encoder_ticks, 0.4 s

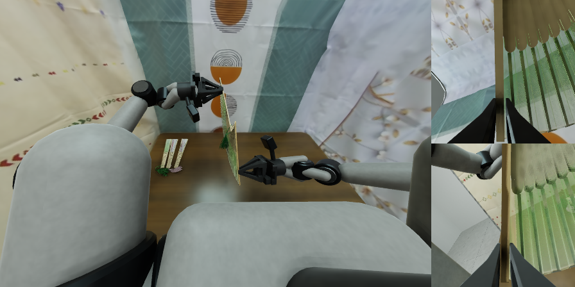R joints -49 82 -88 -127 68 -13 -57, 272 -27 190, -12 99 0, 83 10 -55, 9. L joints -26 45 -7 -114 -44 -64 -1, 475 42 367, 9 -100 0, 40 4 -91, 9. Torso joints 552. Base. Camera 63 58 533, 70 0 -72, -1 -100 0
1496,2977,1048,602,2825,1897,1403,9,1749,2561,1963,754,1544,1323,2034,9,552,0,0,2048

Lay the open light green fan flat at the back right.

1498,2976,1051,603,2819,1897,1404,0,1749,2561,1963,753,1546,1322,2030,24,552,0,0,2048
